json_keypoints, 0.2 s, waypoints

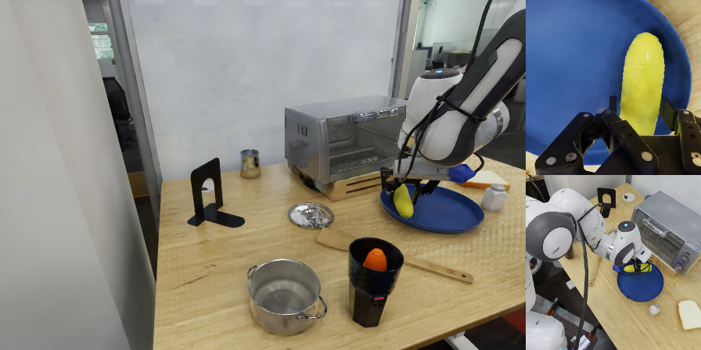R 524 -184 27, 12 -21 -97, 87 49 0, 55. Camera 304 548 417, 66 -63 -42, -70 -72 -3
{"arm": {"points": [509.7, -159.1, 143.3, 491.5, -202.1, 26.7, 556.5, -165.4, 26.9]}}

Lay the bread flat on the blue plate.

{"arm": {"points": [506.5, -157.4, 165.4, 488.0, -200.3, 48.8, 552.9, -164.0, 48.8]}}
